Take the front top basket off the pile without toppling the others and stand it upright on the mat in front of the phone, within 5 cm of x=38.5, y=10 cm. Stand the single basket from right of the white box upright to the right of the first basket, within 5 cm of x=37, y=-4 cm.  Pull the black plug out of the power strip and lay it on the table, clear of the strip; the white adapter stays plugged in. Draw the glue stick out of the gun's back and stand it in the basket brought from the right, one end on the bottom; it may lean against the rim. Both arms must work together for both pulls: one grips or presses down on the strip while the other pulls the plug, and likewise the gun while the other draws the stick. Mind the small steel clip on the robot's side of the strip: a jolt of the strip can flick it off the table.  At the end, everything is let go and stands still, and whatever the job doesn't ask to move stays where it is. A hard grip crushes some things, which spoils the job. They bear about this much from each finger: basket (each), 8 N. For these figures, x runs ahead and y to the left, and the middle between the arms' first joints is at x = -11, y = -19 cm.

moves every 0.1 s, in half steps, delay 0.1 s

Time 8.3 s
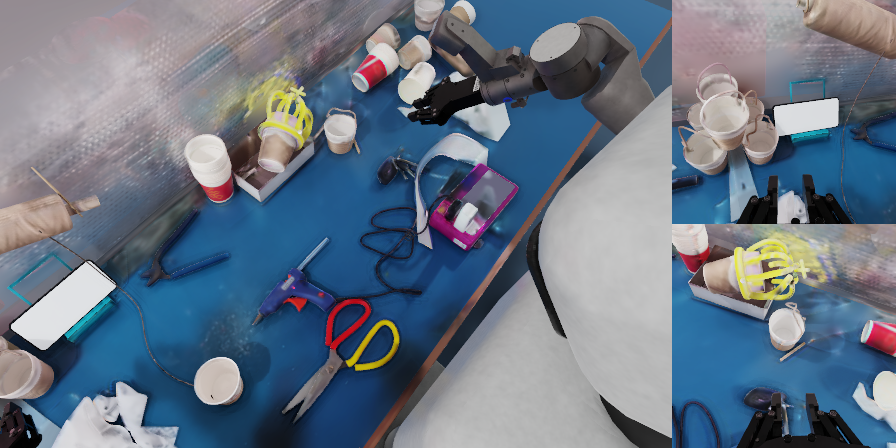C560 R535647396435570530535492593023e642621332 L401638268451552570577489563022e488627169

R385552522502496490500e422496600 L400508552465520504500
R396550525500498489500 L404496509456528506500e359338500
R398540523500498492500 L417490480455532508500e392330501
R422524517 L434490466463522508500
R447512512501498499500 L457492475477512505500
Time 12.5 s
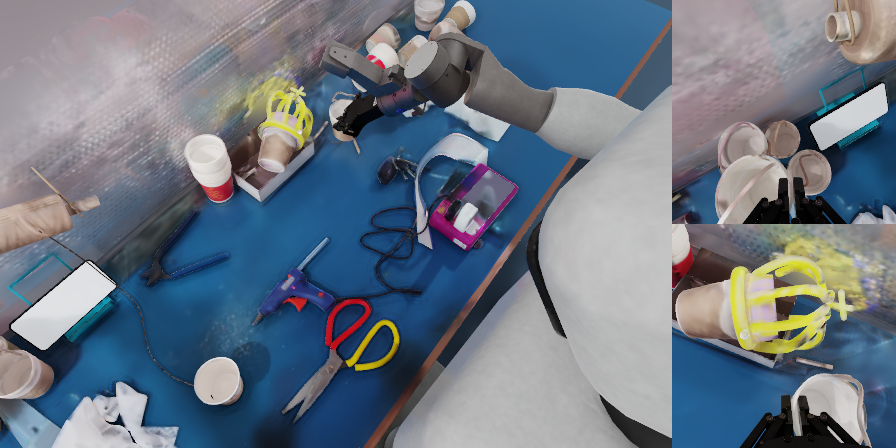C560 R503664405442576529532488594006e616622357 L374637281464575556591513540005e449603184

hold
hold
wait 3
R503500486 L511500495
R505500473 L523500489
R508502439499496499500 L550504480
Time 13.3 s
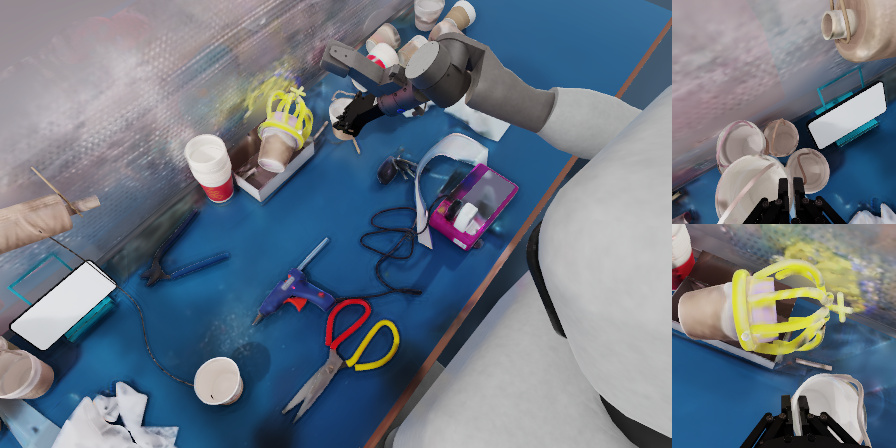C560 R503663403441575530532487594006e616622356 L376637280464575556591513540005e450602183

R509500411499492499500e529504481 L574506473499502499500
R490500382500490500500e512518478 L591524488
R473502374500490500500 L590538505e525474459
R440504371497488500500 L591560540499504499500e511514492
R420504382497488500500 L581572558496504501500
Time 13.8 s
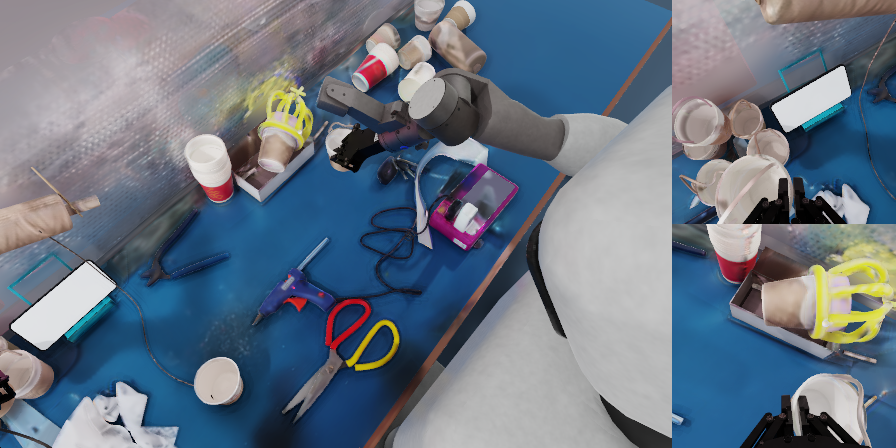C560 R501662383440575528527486595006e618626352 L393640279465575557591512540005e456599173

R402498392497490503500 L586578578500506497500
R396496397499490501500 L583572584503506497500
R399498403500488500500 L562568568
R397496405501488501500 L548568551e502536531
R399498403501490501500 L525558532e498514516
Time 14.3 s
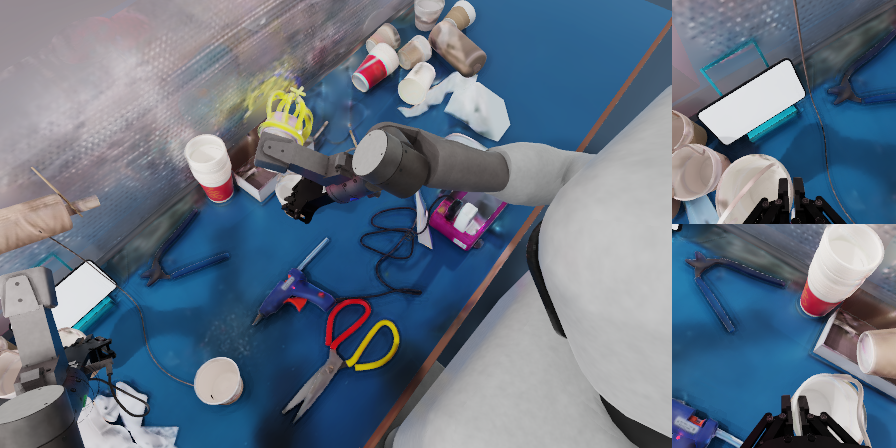C560 R477663354438576521518488598006e592636350 L411660295466575557592514537005e458617182

R400500402499490501500 L514554517
R400500402497490500500 L504542510
R402502403500490500500e393490470 L504534507
R402500400500490500500e395480471 L503520503500500500517
R403500405501490499500 L503510500500500500517e494490497
